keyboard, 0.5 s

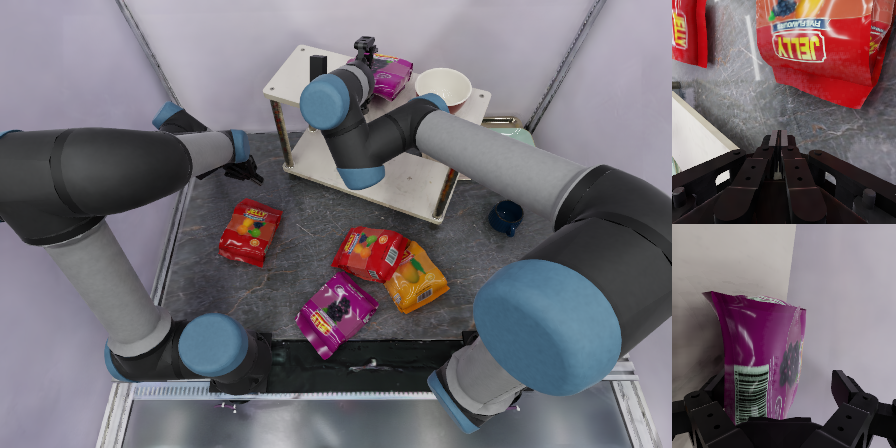R 51 530 682, 31 46 83, 8 -88 46, 85. L -268 853 650, 63 76 -13, -75 65 14, 1. Camera 947, -4 86 50, 100 5 0

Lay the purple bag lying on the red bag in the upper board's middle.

R> a22 f8 s44 L> x1
